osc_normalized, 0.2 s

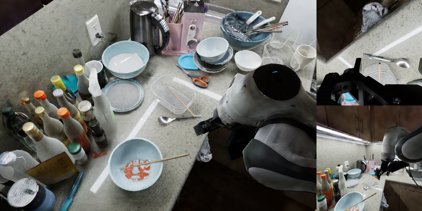R 497 97 198, 26 -11 -96, 18 98 -6, 88. Camera 305 420 790, 49 -30 -82, -53 -85 0

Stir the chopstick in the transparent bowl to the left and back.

[0.252, -0.080, -0.096, 0.025, -0.040, 0.020, -1.00]
